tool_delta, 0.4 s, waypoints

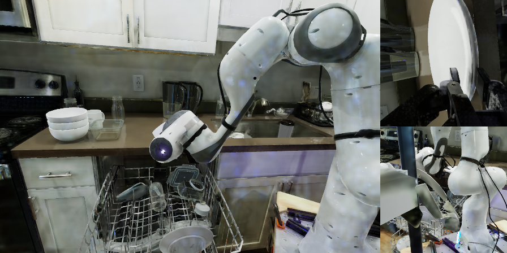R -21 353 781, 14 35 93, -6 94 -34, 22. Camera 390, 2 33 94, 100 -6 0

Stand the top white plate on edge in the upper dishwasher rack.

R500502498500501500501
